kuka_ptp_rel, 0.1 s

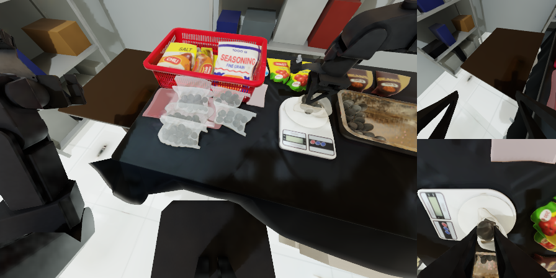R joints -100 53 113 -90 -84 39 70, 544 -292 84, -1 1 -100, 97 -25 -1, 27. L joints 11 -27 19 127 10 6 -89, 497 421 147, 75 38 -54, 34 -92 -18, 99. Torso joints 140. Base. Camera 217 25 380, 51 0 -86, 1 -100 0

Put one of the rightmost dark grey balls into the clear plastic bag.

R: GRIP(27.6)
